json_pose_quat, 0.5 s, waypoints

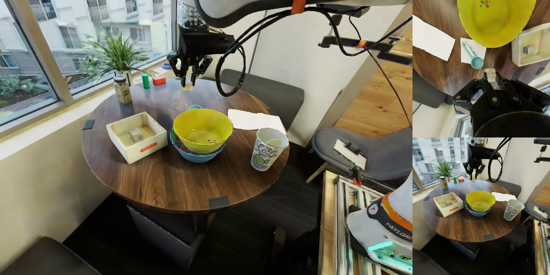R 726 67 167, 16 -11 -98, 56 83 -1, 29. Camera 416 512 413, 33 -67 -66, -85 -51 10
{"arm": {"position": [0.726, 0.067, 0.167], "rotation": [0.095, 0.289, 0.952, -0.032], "gripper": 0.029}}

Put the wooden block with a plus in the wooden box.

{"arm": {"position": [0.755, 0.241, 0.117], "rotation": [0.084, 0.146, 0.986, -0.015], "gripper": 0.000}}
